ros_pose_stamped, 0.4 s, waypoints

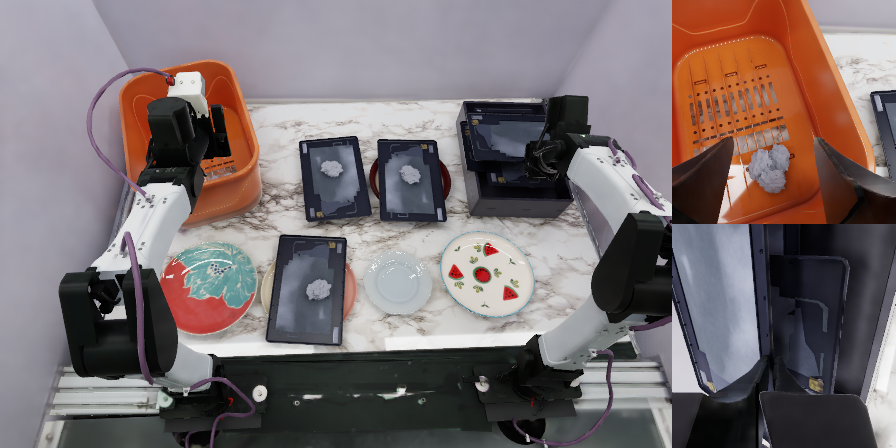R 436 -383 142, 49 -42 -77, -83 7 -56, 6. L 475 313 226, 94 2 -35, 2 -100 0, 65. Camera -102 76 851, 49 -2 -87, -4 -100 0
right_pose: {position: {x: 0.4359, y: -0.3833, z: 0.1424}, orientation: {x: -0.595, y: 0.728, z: -0.335, w: 0.061}}
right_gripper: {position: 0.0060}
left_pose: {position: {x: 0.4751, y: 0.3135, z: 0.2257}, orientation: {x: -0.821, y: -0.009, z: -0.571, w: 0.003}}
left_gripper: {position: 0.0653}

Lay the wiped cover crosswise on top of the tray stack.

right_pose: {position: {x: 0.4410, y: -0.3833, z: 0.1128}, orientation: {x: -0.590, y: 0.726, z: -0.347, w: 0.073}}
right_gripper: {position: 0.0000}
left_gripper: {position: 0.0652}
